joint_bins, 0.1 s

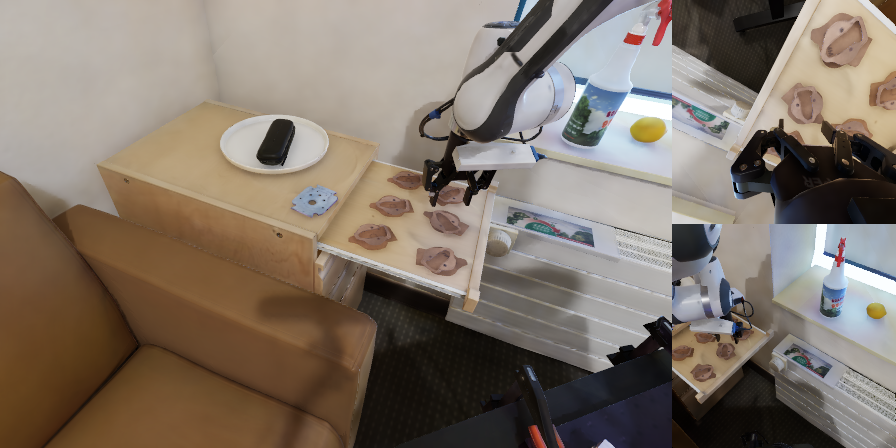R joints -8 42 9 -116 -15 157 20, 577 22 0, -1 1 -100, 16 99 1, 70. Camera 45 432 492, 70 -21 -68, -24 -97 5

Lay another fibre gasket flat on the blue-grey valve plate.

125 128 131 125 122 129 114 202
